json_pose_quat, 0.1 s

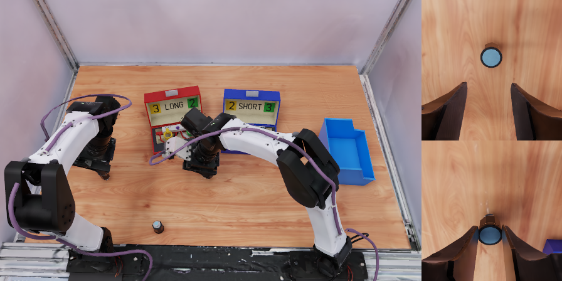R 263 36 51, 0 36 -93, 100 1 0, 29. L 251 333 102, -1 43 -90, 100 1 0, 50. Camera -184 -10 942, 53 3 -85, 3 -100 -2
{"right": {"position": [0.263, 0.036, 0.051], "rotation": [0.129, -0.692, -0.699, -0.129], "gripper": 0.029}, "left": {"position": [0.251, 0.333, 0.102], "rotation": [0.158, -0.686, -0.693, -0.155], "gripper": 0.050}}

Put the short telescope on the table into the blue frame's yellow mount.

{"right": {"position": [0.278, 0.012, 0.089], "rotation": [0.131, -0.661, -0.731, -0.103], "gripper": 0.019}}
